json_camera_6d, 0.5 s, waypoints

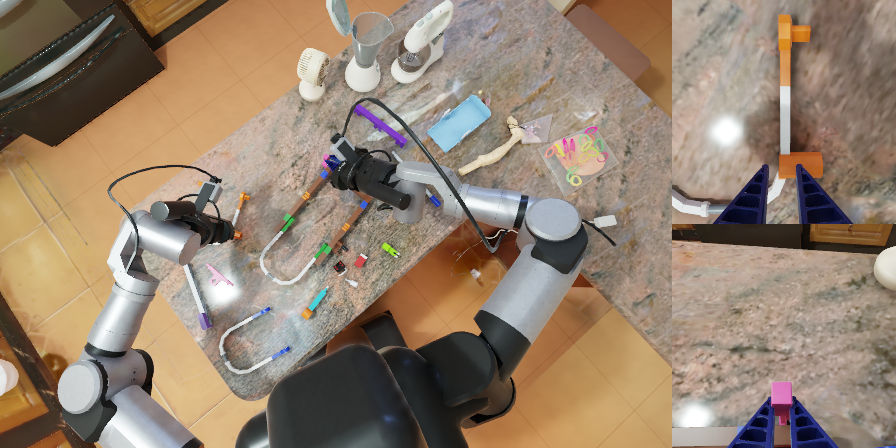R -20 -174 919, -66 -40 64, 62 -76 18, 12. L -293 2 908, 12 -12 99, 96 28 -8, 20. Camera 960, 0 -17 -99
{"right": {"position": [-0.020, -0.174, 0.919], "rotation": [-0.416, -0.514, -0.750, 0.624, -0.761, 0.175], "gripper": 0.012}, "left": {"position": [-0.293, 0.002, 0.908], "rotation": [0.267, -0.952, -0.148, 0.956, 0.281, -0.080], "gripper": 0.020}}

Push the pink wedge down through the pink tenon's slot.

{"right": {"position": [-0.019, -0.175, 0.924], "rotation": [-0.416, -0.513, -0.751, 0.625, -0.761, 0.173], "gripper": 0.000}, "left": {"position": [-0.294, 0.002, 0.908], "rotation": [0.266, -0.952, -0.148, 0.957, 0.280, -0.078], "gripper": 0.021}}
